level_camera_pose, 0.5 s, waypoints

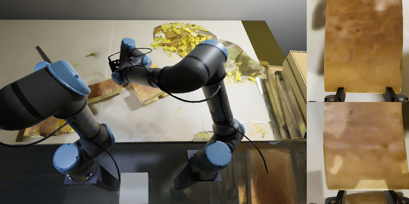R -187 937 701, -24 97 -11, -41 0 91, 58. L -439 935 587, 23 97 10, 41 -1 -91, 58. Camera 988, 2 86 51, 100 -2 0
R453734425476597489459500591058 L390734397523597510541499409058

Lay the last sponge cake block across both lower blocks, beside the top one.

R459733429477597489458500591058 L396732399523597510542499409058
